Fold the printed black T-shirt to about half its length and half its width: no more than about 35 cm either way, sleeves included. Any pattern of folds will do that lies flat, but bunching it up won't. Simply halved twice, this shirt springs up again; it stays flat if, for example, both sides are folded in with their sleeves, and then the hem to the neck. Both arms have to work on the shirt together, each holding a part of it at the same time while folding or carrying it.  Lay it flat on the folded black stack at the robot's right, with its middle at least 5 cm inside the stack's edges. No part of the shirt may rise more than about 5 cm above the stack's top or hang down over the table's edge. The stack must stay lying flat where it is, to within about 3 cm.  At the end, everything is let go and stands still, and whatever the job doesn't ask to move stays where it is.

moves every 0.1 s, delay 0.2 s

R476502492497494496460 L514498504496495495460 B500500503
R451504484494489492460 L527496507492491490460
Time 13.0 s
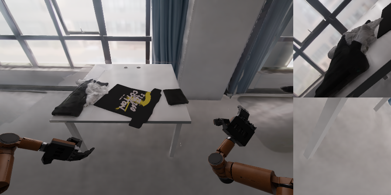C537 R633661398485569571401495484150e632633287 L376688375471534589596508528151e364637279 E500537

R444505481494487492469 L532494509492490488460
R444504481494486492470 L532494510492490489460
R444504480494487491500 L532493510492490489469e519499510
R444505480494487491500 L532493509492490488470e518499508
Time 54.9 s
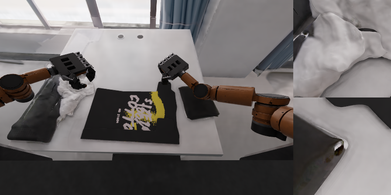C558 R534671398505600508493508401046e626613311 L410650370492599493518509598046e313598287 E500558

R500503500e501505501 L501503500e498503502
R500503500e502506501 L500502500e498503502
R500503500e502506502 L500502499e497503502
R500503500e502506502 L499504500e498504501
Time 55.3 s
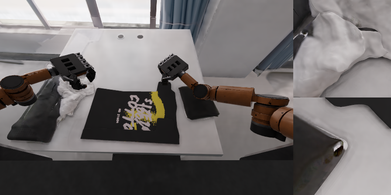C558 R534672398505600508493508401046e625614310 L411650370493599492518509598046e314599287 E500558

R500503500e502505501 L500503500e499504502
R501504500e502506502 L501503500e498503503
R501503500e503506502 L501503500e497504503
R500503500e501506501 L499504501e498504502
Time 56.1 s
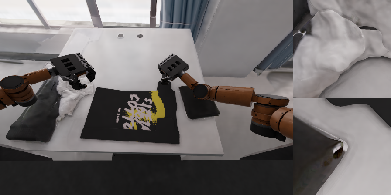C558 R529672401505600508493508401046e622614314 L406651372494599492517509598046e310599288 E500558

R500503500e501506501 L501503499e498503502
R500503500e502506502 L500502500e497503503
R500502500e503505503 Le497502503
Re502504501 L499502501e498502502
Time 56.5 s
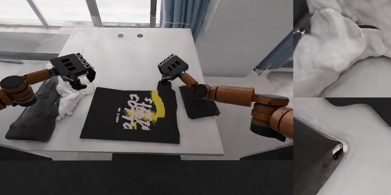C558 R529672401505600508493508401046e622614314 L406651372494599492517509598046e310599288 E500558

Re501503501 Le499501501
Re501503501 Le499501501
Re501502501 Le498501501
hold
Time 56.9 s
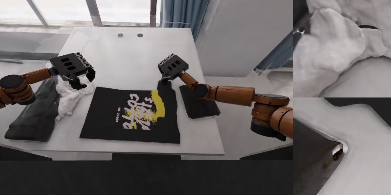C558 R530672400505600508493508401046e622614313 L407650371493599492518509598046e310598288 E500558

hold
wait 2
R501511504
R501522508501499500500
R501523509
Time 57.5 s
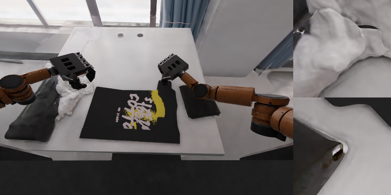C558 R530674400504600507493507401046e621613313 L407650371493599492518509598046e310598288 E500558

R501521509
R500514505
R500509501
R500505500
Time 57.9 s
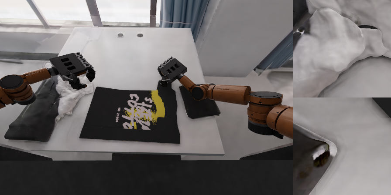C558 R530682404505600508494509401046e616612314 L407650371493599492518509598046e310598288 E500558

hold
hold
hold
R500501500500500499495
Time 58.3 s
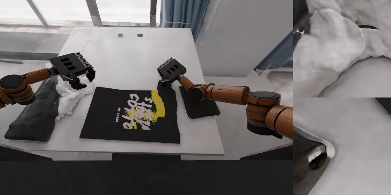C558 R530683404505600509494509401046e614612314 L407650371493599492518509598046e310598288 E500558

R500502499500500499495
R500502498500500500493
R500504498500500500495
R501504498500500500493
R501503497500500500493
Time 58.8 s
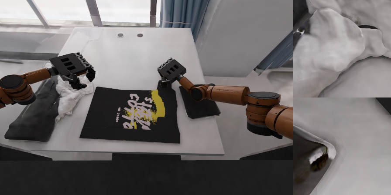C558 R530684403505599509494509401035e614612313 L407650371493599492518509598046e310598288 E500558

R501503497500500500493
R501503498500500500493
R501504499500500499493
R501504499500500499493
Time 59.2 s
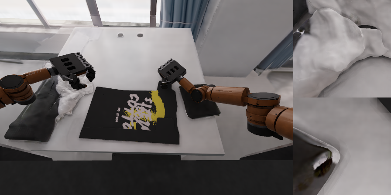C558 R530685402505599509494509401020e614613313 L407650371493599492518509598046e310598288 E500558

R500502499500500500494
R500501499500500500495
R500501500500499500495
R500501500500500500496
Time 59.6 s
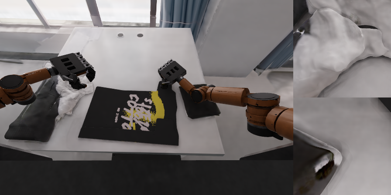C558 R531685402505599509494509401005e614613313 L407650371493599492518509598046e310598288 E500558

hold
hold
hold
hold
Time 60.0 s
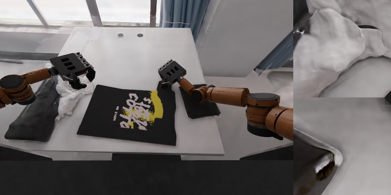C558 R531685402505599509494509401000e614613312 L407650371493599492518509598046e310598288 E500558

R500501500500500500507
hold
hold
hold
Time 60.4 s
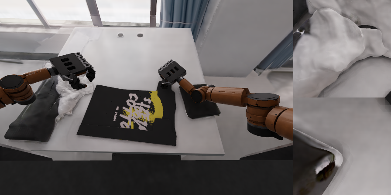C558 R531686402505599509494509401001e614613312 L407650371493599492518509598046e310598288 E500558

hold
R501486497500500500490
R501472493
R501468491
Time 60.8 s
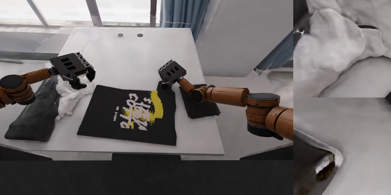C558 R531683401507599509494510401000e616613312 L407650371493599492518509598046e310598288 E500558

R501469489500501501500
R501471485
R500473481
R499473480500500501500
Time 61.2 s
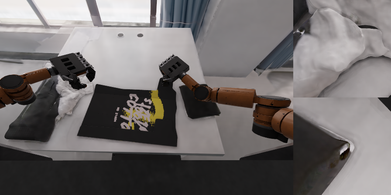C558 R531669396507599510493510401000e625615310 L407650371493599492518509598046e310598288 E500558

R499473480
R500485488
R500498496
hold
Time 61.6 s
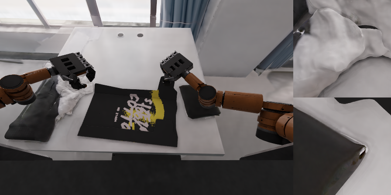C558 R531659389506599510493510401000e629618307 L407650371493599492518509598046e310598288 E500558

hold
hold
R500490481501501500500
R501480462501502500500
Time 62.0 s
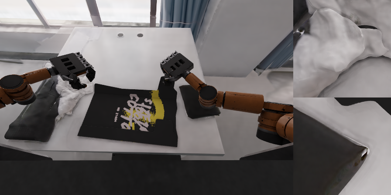C558 R531659389506599510493510401000e630619305 L407650371493599492518509598046e310598288 E500558

R498481453
R498484451500501501500
R498491450500502501500
R497496449
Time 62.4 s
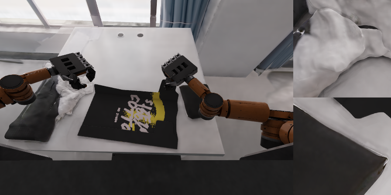C558 R532651371507599512491513401000e631623297 L407650371493599492518509598046e310598288 E500558

R497503449500501500500
R496508449
R496514451
R496518453500501500500
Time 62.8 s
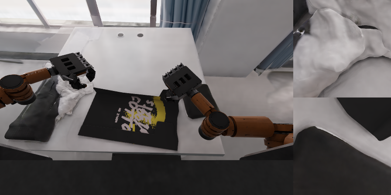C558 R531651350507599512488513402000e630627285 L407650371493599492518509598046e310598288 E500558

R496524458
R495529462
R497530470501500500500
R498530477
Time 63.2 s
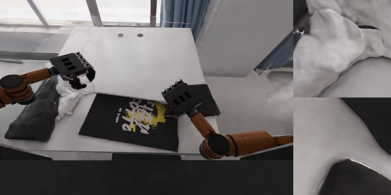C558 R529661332507599512487513402000e629630275 L407650371493599492518509598046e310598288 E500558

R499529482
R498528484
R499516491
R500504498
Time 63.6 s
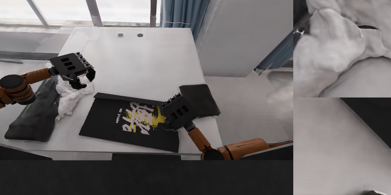C558 R528673323506599513487514402000e628630270 L407650371493599492518509598046e310598288 E500558

hold
hold
R500491499500501500530
R501481499500501500530
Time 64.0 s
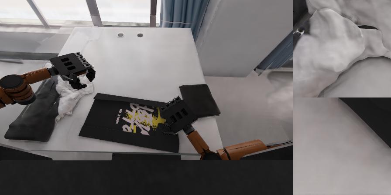C558 R528674323507599513487514402000e628630270 L407650371493599492518509598046e310598288 E500558

R502486496500490499514
R505494494499479498500
R509498495499476497500
R510499495500476497500
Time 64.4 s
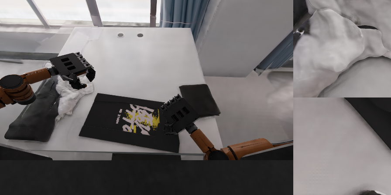C558 R529668321506599514503513401031e636628275 L407650371493599492518509598046e310598288 E500558

R510499495500476497500
R510499496500476497500
R510500497500476496500
R509501497501476496500
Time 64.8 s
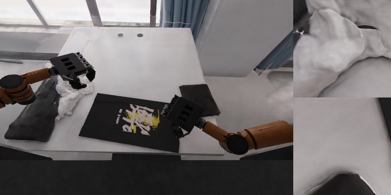C558 R532668317504599513540511409031e653617291 L407650371493599492518509598046e310598288 E500558

R509503497501476498500
R510505498501476499500
R511508499501476500500
R509510498501476500500
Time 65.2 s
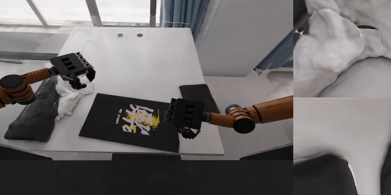C558 R535669312501599512570508429031e658601311 L407650371493599492518509598046e310598288 E500558

R509511498501475500500
R508511497500475501500
R507512496500476501500
R507512495500476501500e467497513
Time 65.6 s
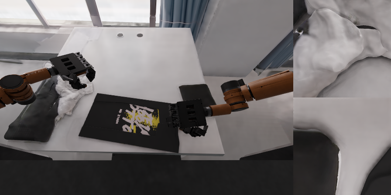C558 R539673310495600509591508460031e649587328 L407650371493599492518509598046e310598288 E500558

R504507498500486501500e483502504
R500502501501497501500
hold
hold
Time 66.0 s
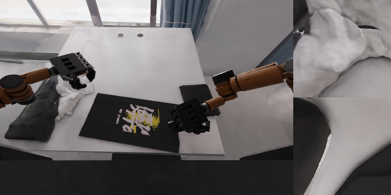C558 R541676309492599507598509480031e640586332 L407650371493599492518509598046e310598288 E500558

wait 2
R502513498
R504525496500499499500
R503521496
R501512499
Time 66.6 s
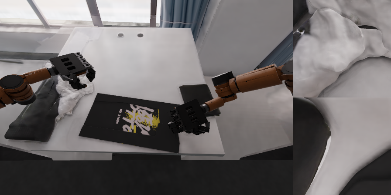C558 R542681308493599507598509480031e639588331 L407650371493599492518509598046e310598288 E500558

R500506500
R500502500
hold
hold
